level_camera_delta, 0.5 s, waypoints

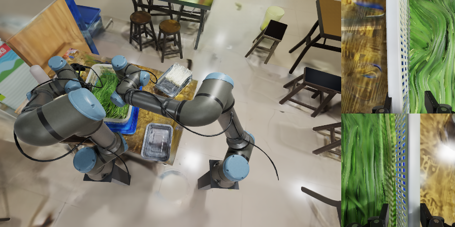R -245 908 632, 1 99 13, 100 0 -6, 44. L -542 909 650, 2 98 20, 100 0 -6, 44. Camera 1755, 1 88 47, 100 -1 0

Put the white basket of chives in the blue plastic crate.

R502505501500499500460 L501506499500499500460
